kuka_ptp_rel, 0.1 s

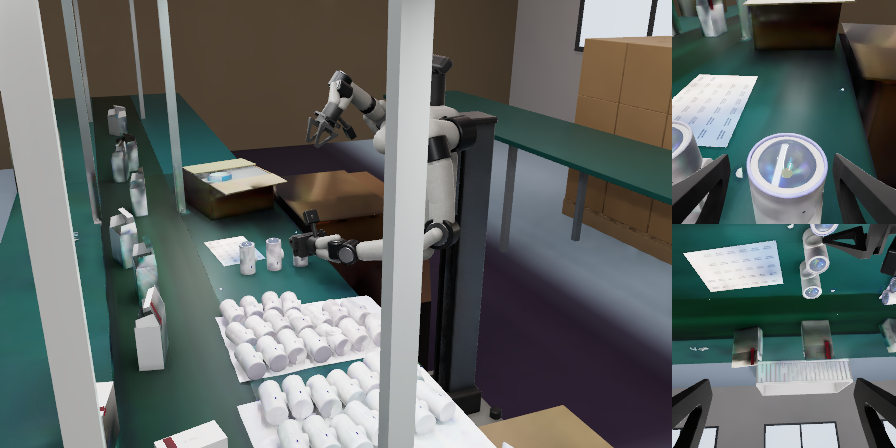R joints 48 78 111 -140 22 -67 -90, 281 -248 385, 58 2 -81, 0 100 3, 89. L joints 1 23 -46 -97 6 -7 -33, 358 -160 91, 19 -97 -14, -98 -19 1, 65. Camera 905 1708 853, -32 -88 -34, -94 34 0

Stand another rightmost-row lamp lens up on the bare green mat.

L: PTP_REL {A1 -1.26, A2 4.28, A3 -0.51, A4 -4.99, A5 0.68, A6 2.51, A7 1.41}
L: GRIP(66.9)
